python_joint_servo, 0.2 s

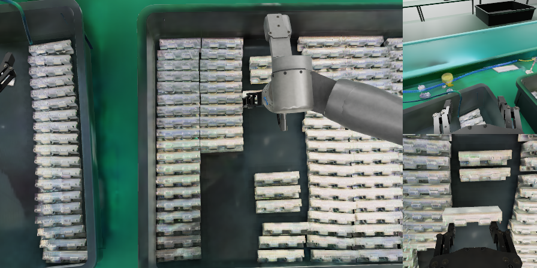R joints 72 36 -95 -93 146 26 -68, 432 -118 102, 17 1 -99, 2 -100 -1, 55. L joints 14 28 -29 -125 -30 46 -25, 464 339 325, 92 -25 -29, -26 -97 1, 72. Camera 177 20 1046, 20 -1 -98, -4 -100 0
right.servo_j([1.256, 0.623, -1.666, -1.626, 2.554, 0.461, -1.188])
right.gripper.move(0.055)
left.servo_j([0.243, 0.491, -0.506, -2.185, -0.524, 0.806, -0.434])
left.gripper.move(0.072)

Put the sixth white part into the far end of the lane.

right.servo_j([1.236, 0.623, -1.635, -1.525, 2.509, 0.546, -1.142])
right.gripper.move(0.044)
